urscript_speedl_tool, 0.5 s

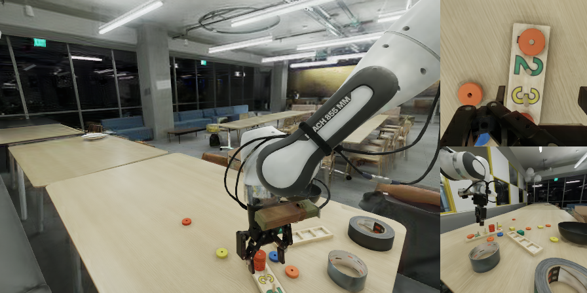R 110 425 440, 8 98 -19, -93 0 -35, 78. Camera 500, 0 25 97, 100 2 0

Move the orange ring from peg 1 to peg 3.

speedl(in_tool([0.064, 0.004, 0.056, -0.02, -0.28, 0.08]), a=5)
rq_move(19)
